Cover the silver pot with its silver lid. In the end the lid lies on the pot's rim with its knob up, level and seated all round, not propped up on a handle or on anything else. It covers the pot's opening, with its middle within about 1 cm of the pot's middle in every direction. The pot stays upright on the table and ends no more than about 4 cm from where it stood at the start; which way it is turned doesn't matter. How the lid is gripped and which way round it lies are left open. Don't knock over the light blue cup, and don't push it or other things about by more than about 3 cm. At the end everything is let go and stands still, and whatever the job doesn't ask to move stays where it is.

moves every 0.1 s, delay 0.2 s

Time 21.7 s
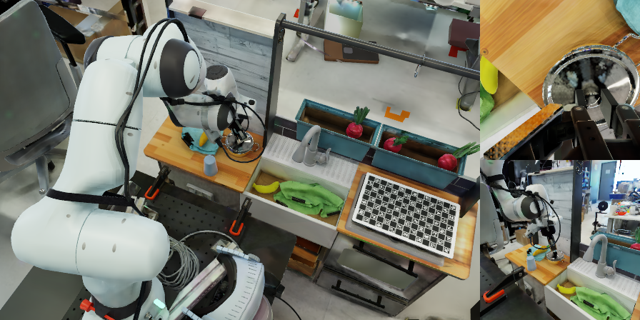C555 R501779464518598508452502588017e456630393

R501509506
R501507506503499500490
R501505507503499500490
R501503506503499500490
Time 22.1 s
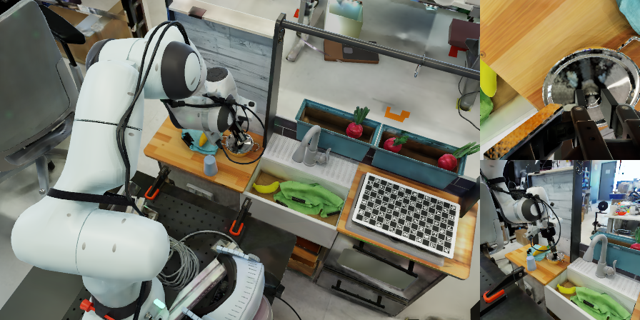C555 R501781464518598507452502588017e456631393

R501502506503499500490
R501502505503499500490
R501502505
R501503504
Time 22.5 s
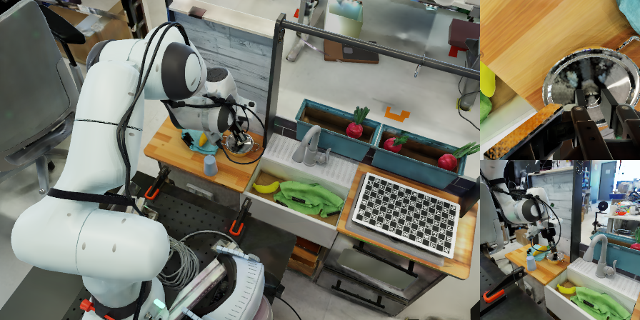C555 R501781464518598508452502588017e456632394

R500502503
R500502502
hold
hold
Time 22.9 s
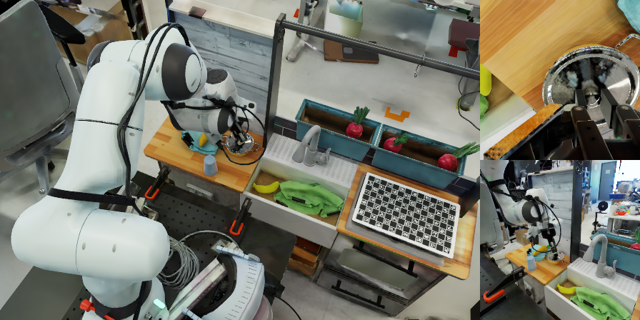C555 R501782465519598510452501588017e456633394

hold
R499500500500500501525
R499499499500500500525
R499499499500500500525
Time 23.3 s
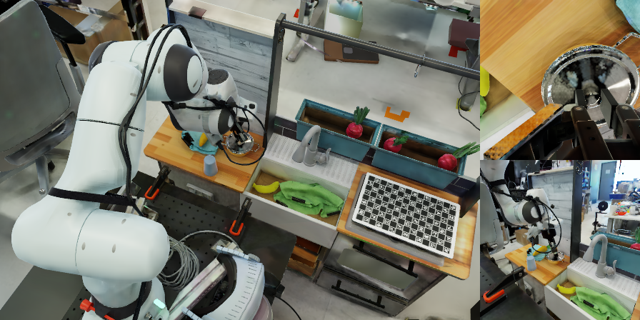C555 R501782465518598510452500588017e457633394

R499499499500500500518
R499492499500500500540
R499485499500500500540
R498474498499500500540
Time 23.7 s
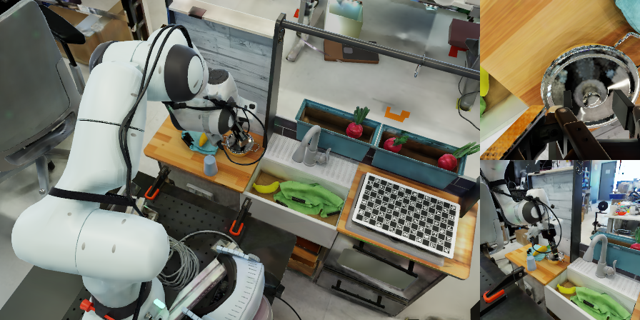C555 R501782466518598510452500588043e457632394

R497464497499500500535
R494457493499500500526
R491454487497501501518
R489454482496501501510
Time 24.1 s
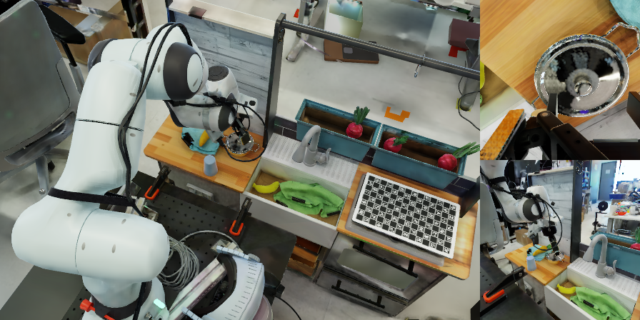C555 R502776469518597513451497587075e457629392

R488454479496501501500
R490465479496500500500
R492476479495500500500
R495486480495501500500
